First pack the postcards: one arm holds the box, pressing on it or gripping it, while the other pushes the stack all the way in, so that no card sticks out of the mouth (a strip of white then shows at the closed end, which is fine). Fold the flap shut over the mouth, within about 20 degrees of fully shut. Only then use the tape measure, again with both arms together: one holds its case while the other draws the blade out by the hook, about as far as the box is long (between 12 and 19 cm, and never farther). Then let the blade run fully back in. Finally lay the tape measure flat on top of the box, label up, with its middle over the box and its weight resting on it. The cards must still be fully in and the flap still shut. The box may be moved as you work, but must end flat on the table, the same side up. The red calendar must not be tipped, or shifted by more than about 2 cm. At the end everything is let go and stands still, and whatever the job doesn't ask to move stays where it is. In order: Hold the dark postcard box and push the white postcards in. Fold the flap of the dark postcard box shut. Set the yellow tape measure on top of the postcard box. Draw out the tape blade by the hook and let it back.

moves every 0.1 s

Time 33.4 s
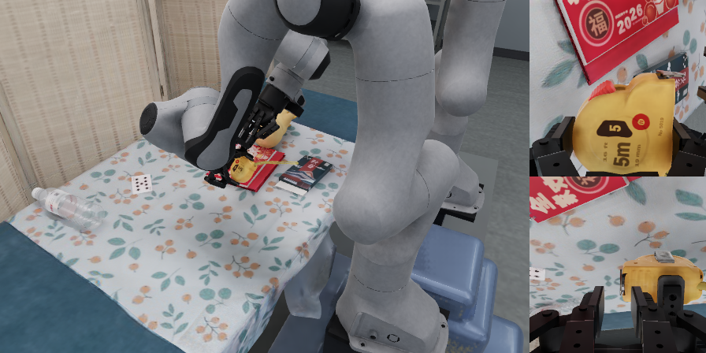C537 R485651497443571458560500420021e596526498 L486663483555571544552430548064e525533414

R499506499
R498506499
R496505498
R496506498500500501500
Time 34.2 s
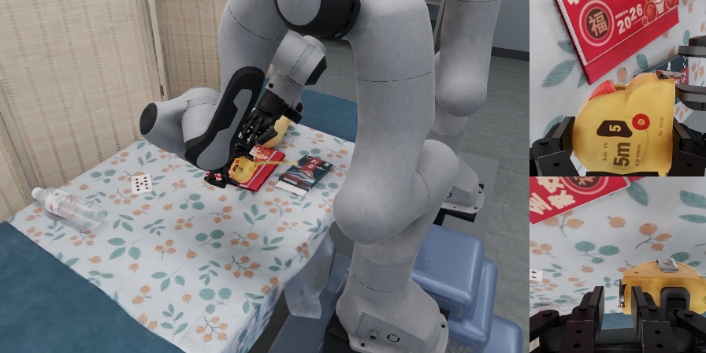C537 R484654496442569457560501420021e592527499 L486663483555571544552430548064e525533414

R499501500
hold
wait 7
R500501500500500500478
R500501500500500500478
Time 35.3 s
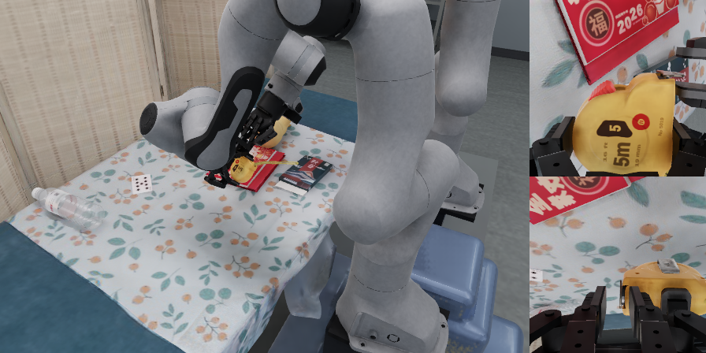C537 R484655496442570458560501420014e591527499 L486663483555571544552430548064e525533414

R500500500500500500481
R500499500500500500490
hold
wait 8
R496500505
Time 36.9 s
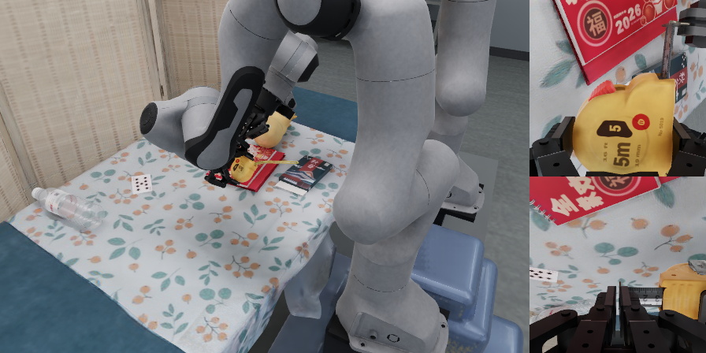C537 R478655504442570458560501420003e587528501 L486662483555571544552429548064e525533414

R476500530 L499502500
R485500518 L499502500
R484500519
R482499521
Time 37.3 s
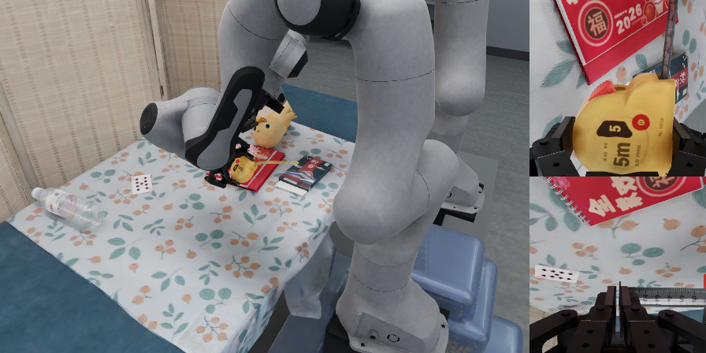C537 R472655511442570458560501420003e583531504 L486663483555571544552429548064e525533414

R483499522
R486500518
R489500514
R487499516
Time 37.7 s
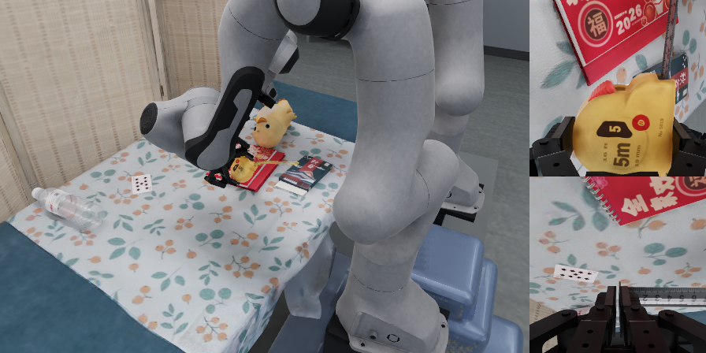C537 R466654519442570458560502420003e578533507 L486663483555571544552430548064e525533414

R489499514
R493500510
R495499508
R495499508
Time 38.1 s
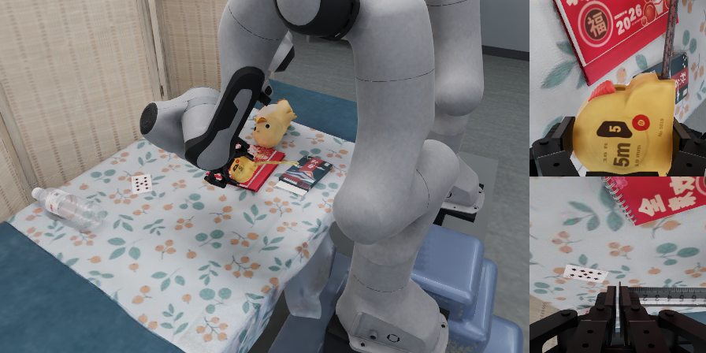C537 R463654523442570458560501420003e576535508 L486663483555571544553430548064e525533414

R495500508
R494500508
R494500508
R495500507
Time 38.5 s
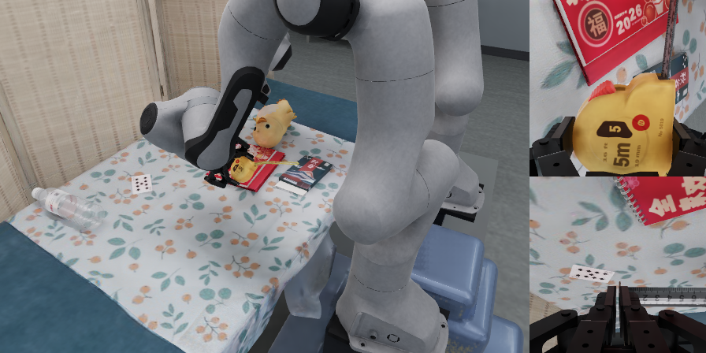C537 R461654525442570458560501420003e575536509 L486663483555571544553430548064e525533414

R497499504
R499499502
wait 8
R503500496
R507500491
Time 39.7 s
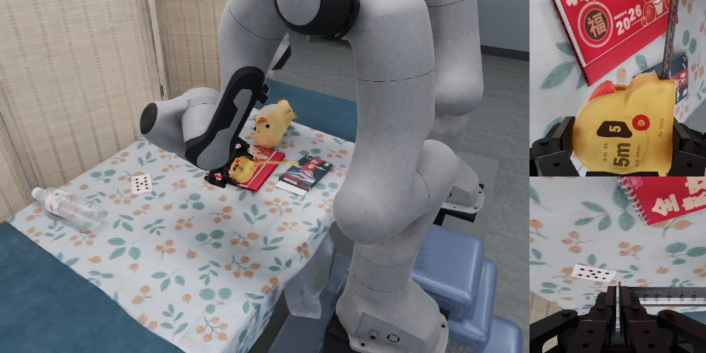C537 R461654526442570457560501420003e575536509 L486663483555571544553430548064e525533414

R516500479
R522500472
R518500477
R517500479
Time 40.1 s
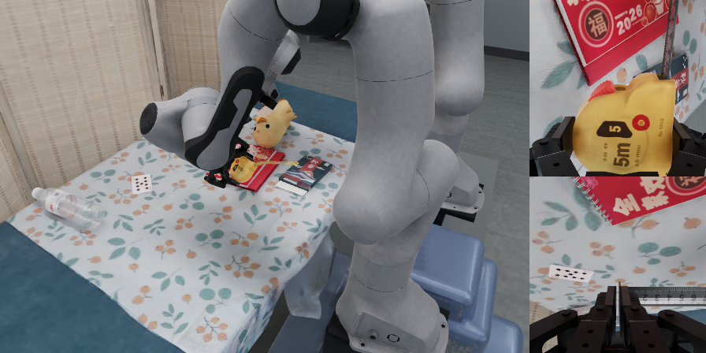C537 R468655517442570457560501420003e579533506 L486663483555571544552430548064e525533414

R518500477
R520500476
R519500476
R516500481
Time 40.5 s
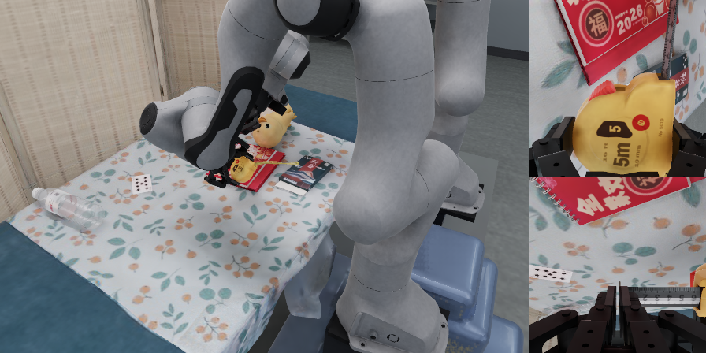C537 R475655507442569457560501420003e585530503 L486663483555571544552430548064e525533414

R516500480
R513499484
R509499489
R508499491
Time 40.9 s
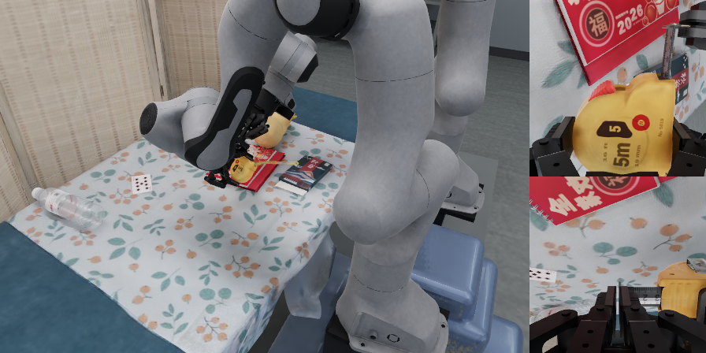C537 R479655502442570457560501420003e588528501 L486663483555571544552430548064e525533414

R508499491
R507500492
R505500494
R504500495
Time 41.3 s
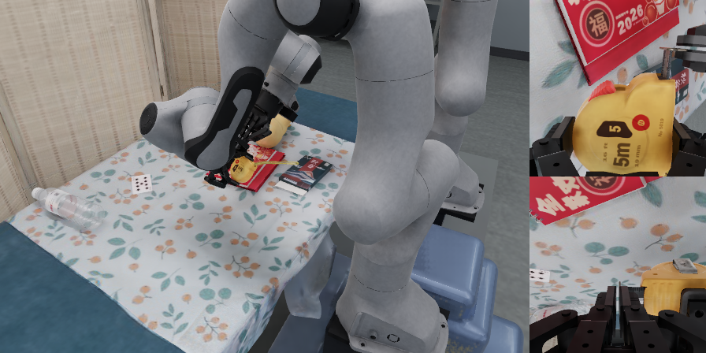C537 R481655499442569457560501420003e589528500 L486663483555571544552430548064e525533414

R505499494
R506499494
R505500494
R503500497
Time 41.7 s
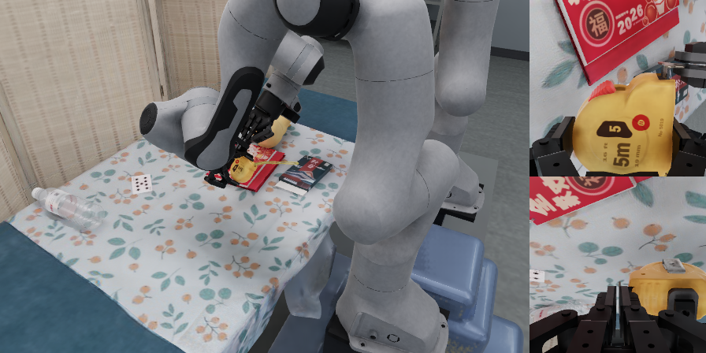C537 R483655497442569457560501420003e590527499 L486663483555571544552430548064e525533414

hold
hold
hold
R501500499500500500519
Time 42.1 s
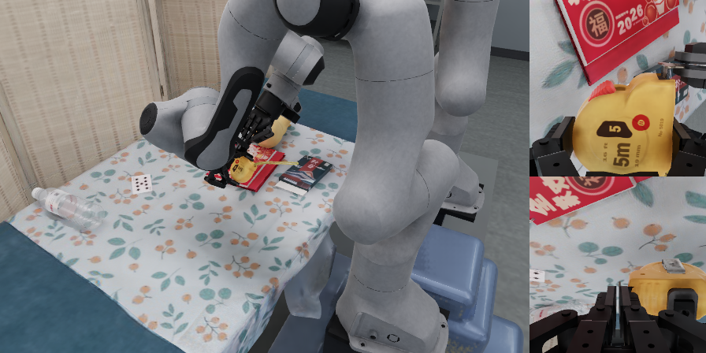C537 R483655497442569457560501420004e591527499 L486663483555571544552430548064e525533414

R501500499500500500519
R501500499500500500518
R502503499500499500509 L501496502
R502503499 L500495502
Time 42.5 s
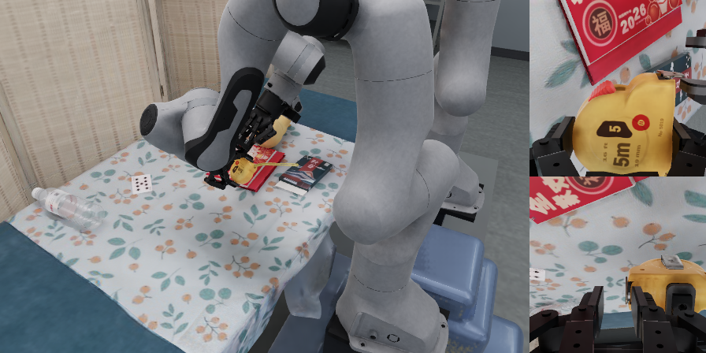C537 R483654497442569457560501420022e591527499 L486664482555571544553430548064e525533415

L500497501
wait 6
R503497502
R506494504
R513484510
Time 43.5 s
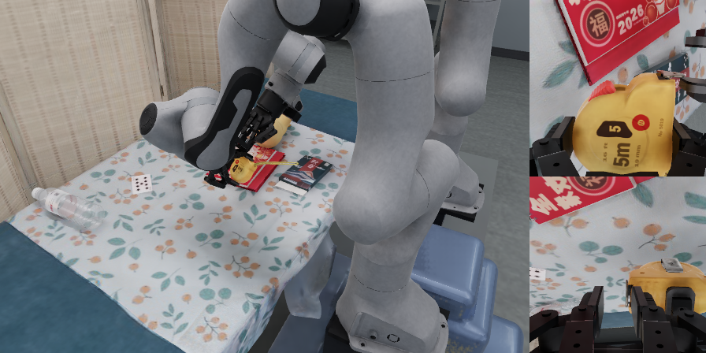C537 R484653498442569457560501420022e593526499 L486663483555571544552430548064e525533414

R519477513
R523474517
R525478518
R519485515
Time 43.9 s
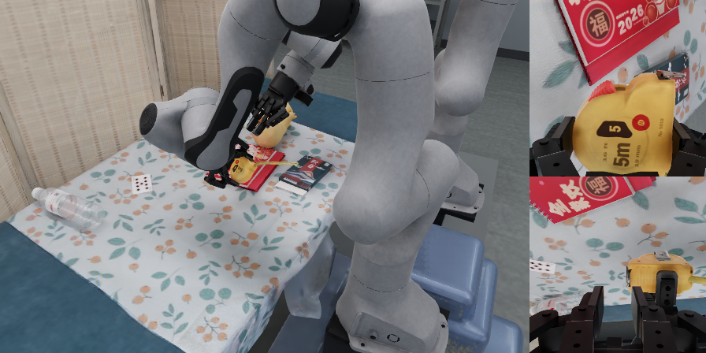C537 R492645504442569457560502420022e605524497 L486663483555571544552430548064e525533414

R518489518 L503500502498500502490
R519491522 L506500504497500503490
R523490528 L509501506497500504490
R516492518 L506502503
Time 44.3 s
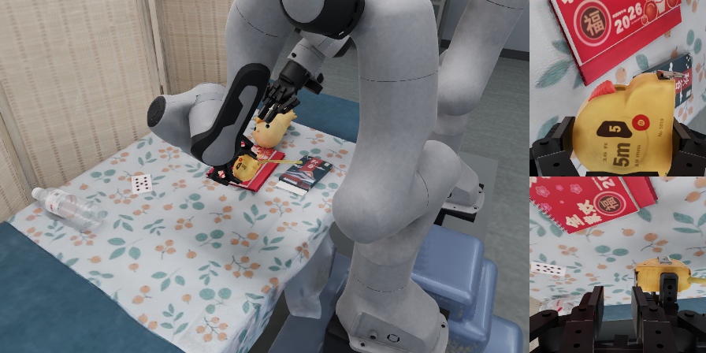C537 R499641514441569457560501420022e613523497 L488663484553574542554432550064e527532414

R515494516 L509503505496500504490
R516495520 L515503510493500506490
R522491530 L522502515491500509490
R517492521 L516502510494500506490
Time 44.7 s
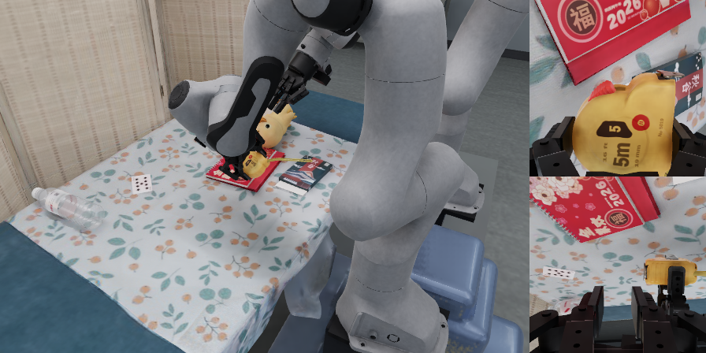C537 R507638524441569457560501420022e618523497 L495663489546581535560442555064e533530413

R516495518 L512503507494500506490
R517495521 L514503509493500507490
R523491530 L522503516491500510490
R517492521 L518501511494500507490
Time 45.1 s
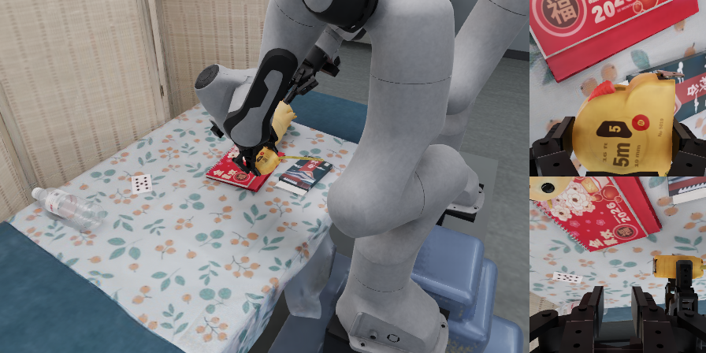C537 R514635534441569457560501420022e622523496 L502664493538589527565454560064e537529413

R514494518 L512503507494500506490
R516495521 L512502508493500507490
R522492530 L521502515491500509490
R516493521 L518501513494500507490
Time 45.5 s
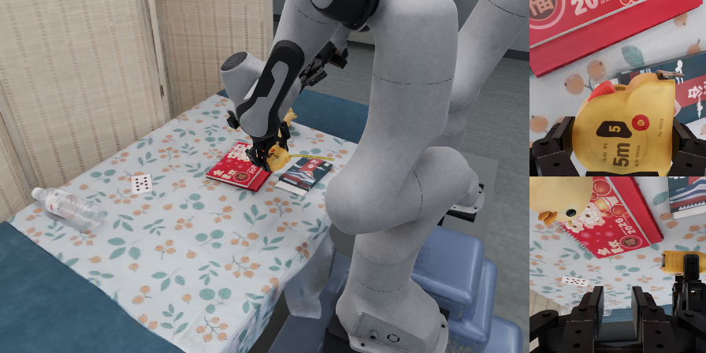C537 R521633544441569457560501420022e624523497 L509665498529594518569466564064e541528414

R514494518 L512503508494500507490
R516494522 L512503509492500508490
R522492531 L521503515491500509490
R516494521 L516502514494500506490
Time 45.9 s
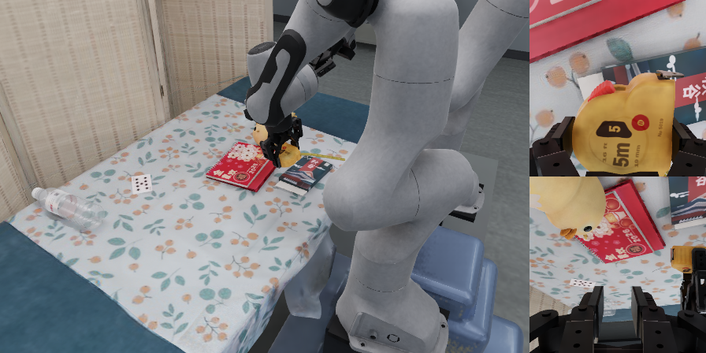C537 R528630553441569457560501420022e624523498 L516666502520598508571480567064e543529416

R511496515 L514503513493500508490
R511497517 L519504515490500511490
R512496518 L524502518491500510490
R507498508 L523504519491500509490
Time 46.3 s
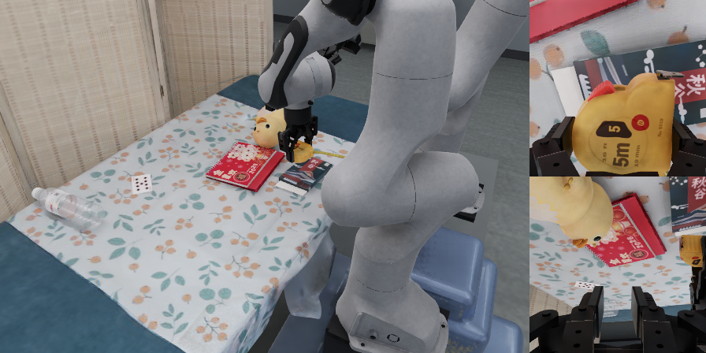C537 R533629560441569457560501420022e624523499 L525667507507600497573497569064e546531421

R499500498 L517506515490500510490
R498501498 L518505516491501509490
L515512514495501505490
L501519504497500502490
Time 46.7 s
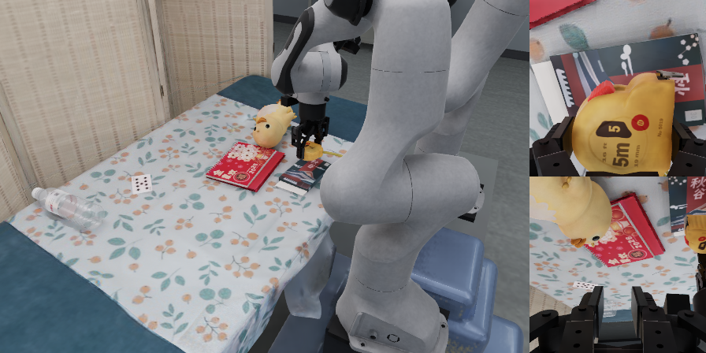C537 R532629559442569457561501420022e623523499 L531670511498599486572511568064e549534429

L499522502498500503490
L505516506
L505510505
L500509503
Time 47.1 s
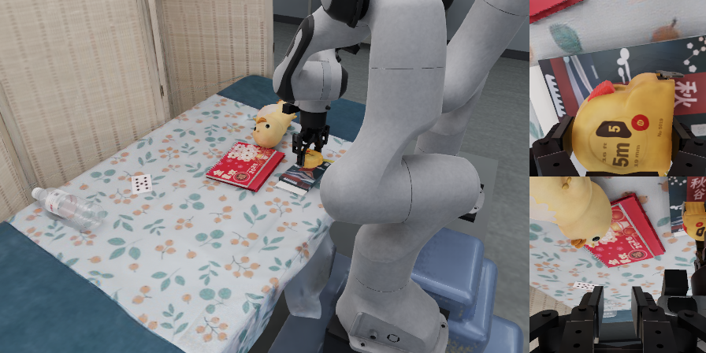C537 R533629559442569457560501420022e623523499 L532676512495599485572514568064e549537433

L498510502
L500510502
L501508502
L501506502
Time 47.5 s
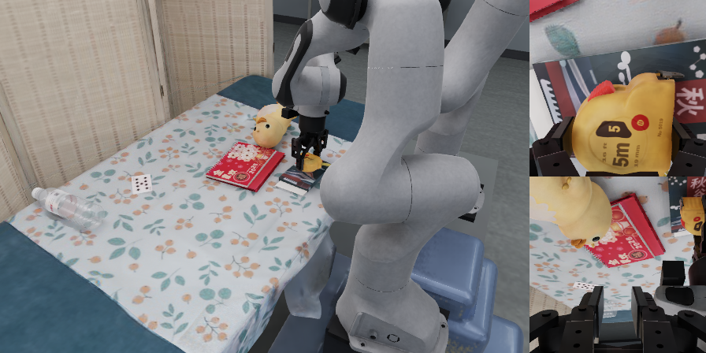C537 R532629559442569457560501420022e623523499 L532679512495599485572514568064e549538435

L501507502
L501507503
L501505503
L501502503
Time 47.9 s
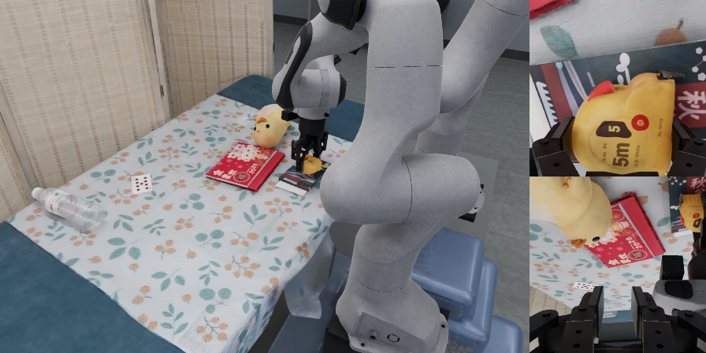C537 R532629559442569457560501420022e623523499 L532681512495599485572514568064e549539436

L501502502
L501502502
L500502501
L500502501
L500501501
hold
L500501501500500500521
L500501500500500500521
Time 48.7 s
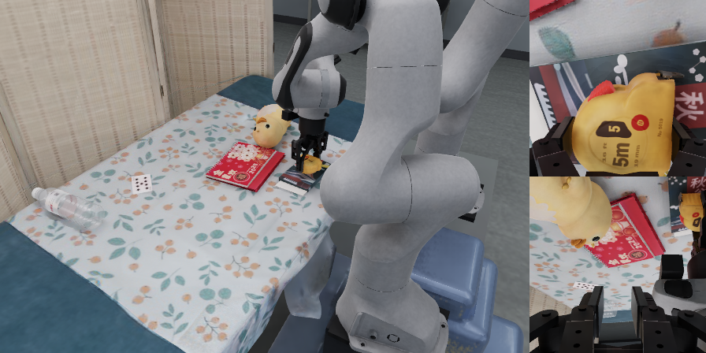C537 R532629559442569457560501420022e623523499 L532681512495599485572514568067e549539436

L500501500500500500521
L500500499500500500514
L500498500500500500506
hold
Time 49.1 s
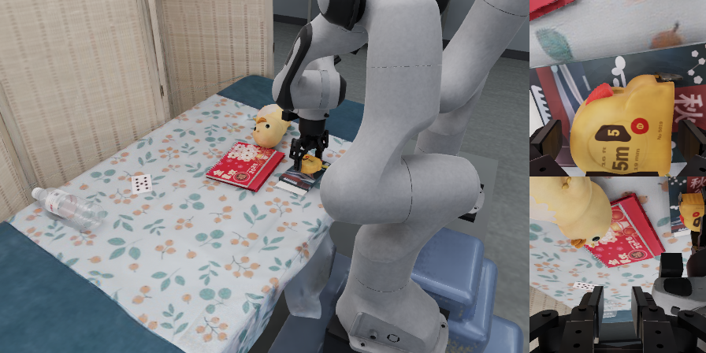C537 R532629559442569457560501420022e623523499 L532682513495599485572514568085e549539437

hold
hold
hold
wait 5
L500496500
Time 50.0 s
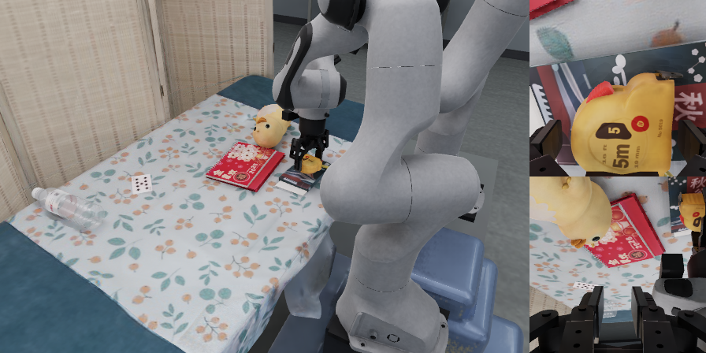C537 R532629559442569457560501420022e623523499 L532681512495599485572514568085e549539436

L500491501
L501480503
L501473504
L500465502
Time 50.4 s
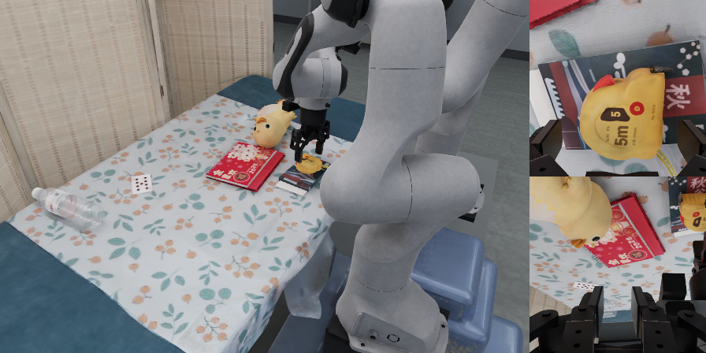C537 R532629559442569457560501420022e623523499 L532673513495599485572513568085e549536432

L499463499
L498469496
L497475495
L498490496
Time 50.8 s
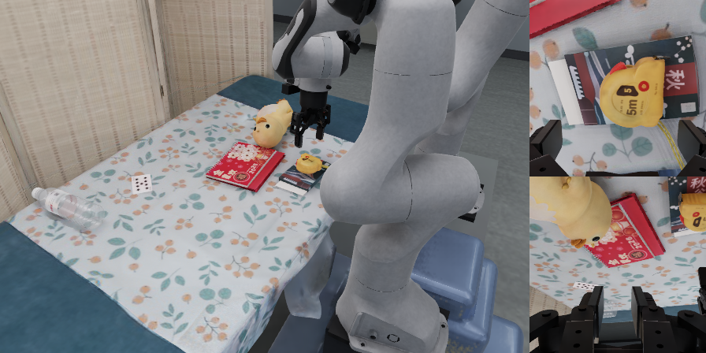C537 R532629559442569457560501420022e623523499 L531660512495599485572514568085e549532424

L499498499
L500503500
L500502501
hold
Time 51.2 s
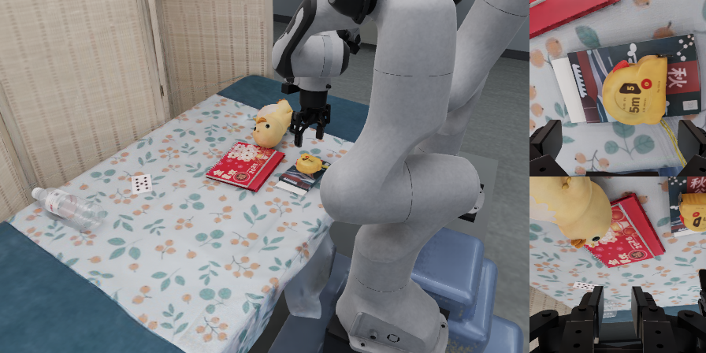C537 R532629559442569457560501420022e623523499 L531660512495599485572514568085e549531424

hold
hold
hold
hold
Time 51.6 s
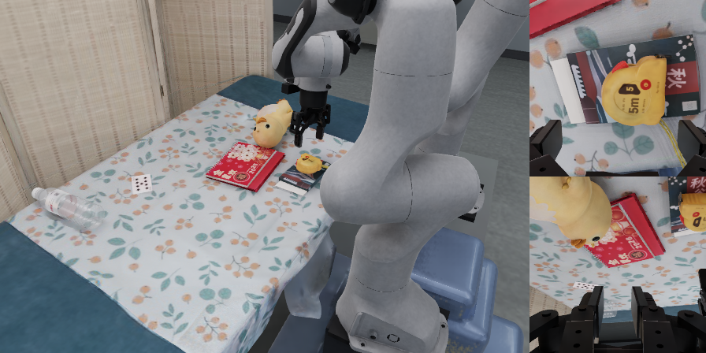C537 R532629559442569457560501420022e623523499 L531660512495599485572514568085e549531424

hold
hold
hold
hold
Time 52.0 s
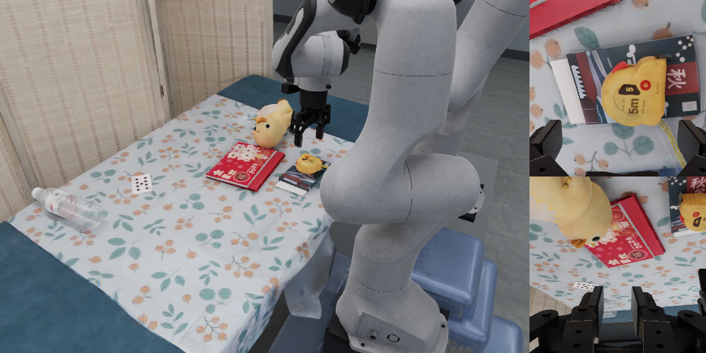C537 R532629559442569457560501420022e623523499 L531660512495599485572514568085e549531424

hold
hold
hold
hold
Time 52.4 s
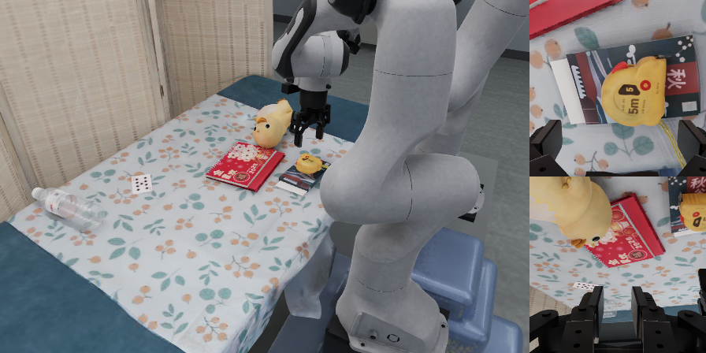C537 R532629559442569457560501420022e623523499 L531660512495599485572514568085e549531424

done
